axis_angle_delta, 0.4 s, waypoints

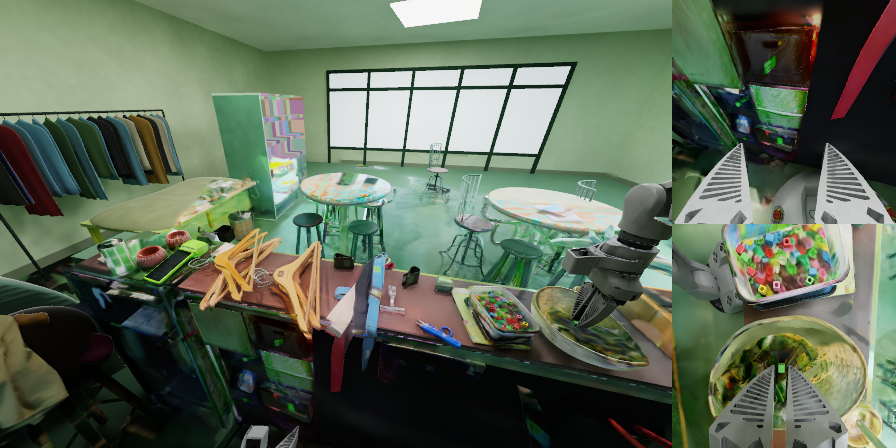R 323 -623 87, 0 0 -100, 96 -28 0, 17. L 213 204 -232, 76 0 -65, -1 -100 -1, 119. Base. Camera -106 27 597, 89 0 -46, 0 -100 0

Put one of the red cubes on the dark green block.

right position: 0.7 2.4 1.7; rotation: 0.68 0.12 0.72 0.3; gripper: 1.9
left rotation: -0.64 0.64 0.42 0.1
base: 0.0 0.0 0.0
